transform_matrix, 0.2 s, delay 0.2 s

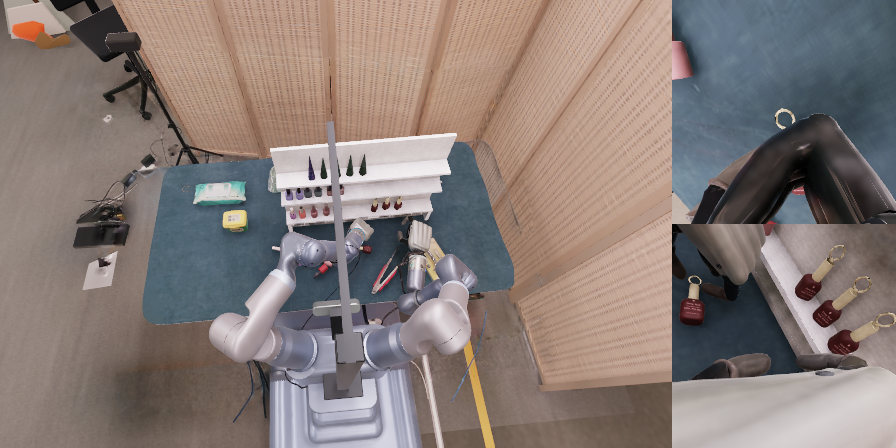R 439 -247 110, 62 60 -51, 78 -41 46, 22, tips -11 94 114, -30 116 140, -36 77 107, -45 70 82, -59 66 70. L 409 -88 32, -27 8 -96, 82 -51 -27, 21, tips -1 92 113, 17 114 144, 21 79 91, 37 76 80, 50 77 62. Camera -143 14 1289, 46 -1 -89, -4 -100 0
right matrix: -0.071 0.784 0.617 0.439 0.683 -0.412 0.603 -0.247 0.727 0.464 -0.506 0.110; gripper: 0.022; thumb: -0.011 0.094 0.114; index: -0.030 0.116 0.140; middle: -0.036 0.077 0.107; ring: -0.045 0.070 0.082; little: -0.059 0.066 0.070
left matrix: 0.512 0.816 -0.268 0.409 0.856 -0.509 0.084 -0.088 -0.068 -0.272 -0.960 0.032; gripper: 0.021; thumb: -0.001 0.092 0.113; index: 0.017 0.114 0.144; middle: 0.021 0.079 0.091; ring: 0.037 0.076 0.080; little: 0.050 0.077 0.062

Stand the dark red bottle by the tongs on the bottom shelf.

right gripper: 0.028; index: -0.030 0.115 0.140; little: -0.059 0.066 0.069
left matrix: 0.366 0.929 -0.058 0.415 0.919 -0.371 -0.131 -0.013 -0.143 -0.006 -0.990 0.090; gripper: 0.028; index: 0.017 0.114 0.143
